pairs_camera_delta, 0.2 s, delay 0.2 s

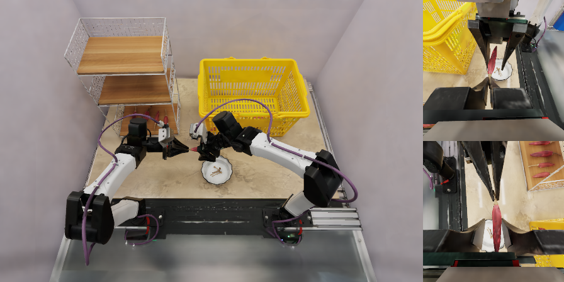R -43 48 881, -80 26 54, 7 -86 51, 44. L -102 31 869, 97 0 22, 12 86 -50, 4. Camera 957, 1 -48 -88

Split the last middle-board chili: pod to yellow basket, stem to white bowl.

R: position x=-17 y=-12 z=-6 rotation rx=+1.5 ry=-1.3 rz=+1.3 grip=+1 | L: grip=-1
